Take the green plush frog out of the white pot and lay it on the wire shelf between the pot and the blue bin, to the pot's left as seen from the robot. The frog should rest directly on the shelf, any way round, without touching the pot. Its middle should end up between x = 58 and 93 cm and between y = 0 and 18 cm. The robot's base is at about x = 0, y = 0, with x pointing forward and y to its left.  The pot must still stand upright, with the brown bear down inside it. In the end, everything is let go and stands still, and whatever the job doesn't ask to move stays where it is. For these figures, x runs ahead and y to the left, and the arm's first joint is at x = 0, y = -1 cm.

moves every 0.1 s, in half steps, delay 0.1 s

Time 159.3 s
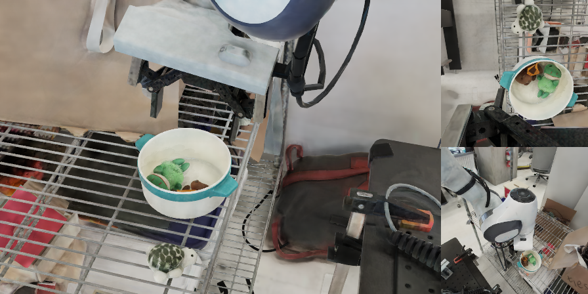C544 R490611372485599505406485529088e578473325

R478542557504544509500e453534512
R482526538503530506500e468524507
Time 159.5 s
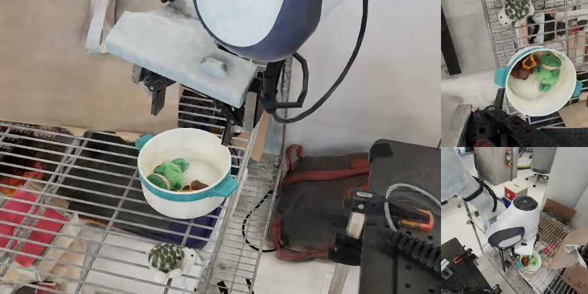C544 R489616377485598508411483542088e574475327

R486512524501518505500e482514503
R487502513501512505500
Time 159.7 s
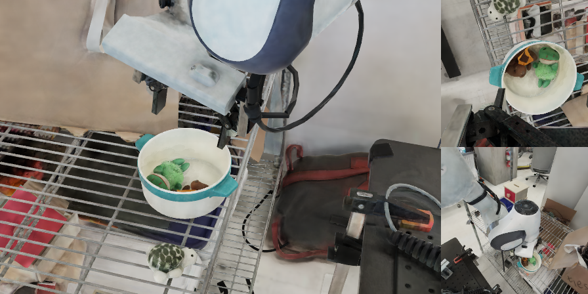C544 R488618379484598510414481547088e571477327

R489496507500508504500
R491496507501506503500
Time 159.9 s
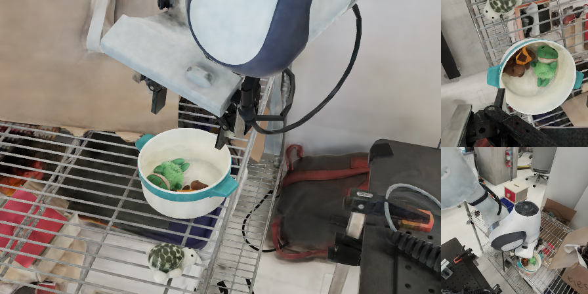C544 R488619380484598510415481549088e571478328

R492496505
R492496505
